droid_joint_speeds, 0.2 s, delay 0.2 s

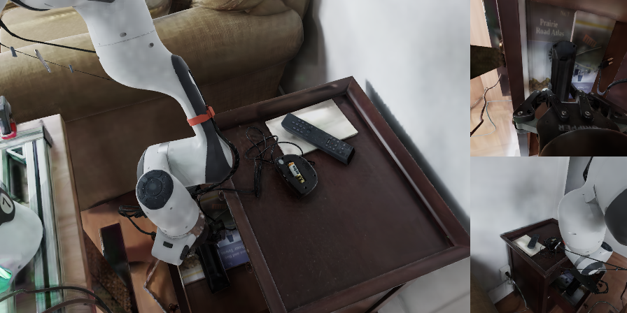R joints 52 77 -28 -125 147 148 -16, 351 -25 73, 20 -1 -98, 98 5 20, 49. Camera 303 -386 1026, 18 52 -83, 95 -32 0

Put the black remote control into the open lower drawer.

[0.02, 0.01, -0.01, -0.01, 0.00, -0.01, 0.02, 0.89]
